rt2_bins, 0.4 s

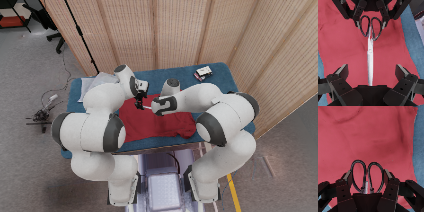R 411 -8 134, 4 17 -98, -98 20 0, 55. L 433 107 203, -7 -31 -95, -98 20 0, 85. Camera -161 23 1167, 51 -1 -86, -3 -100 -1

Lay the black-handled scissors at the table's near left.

0 128 128 128 128 128 128 210 128 125 125 126 128 129 121
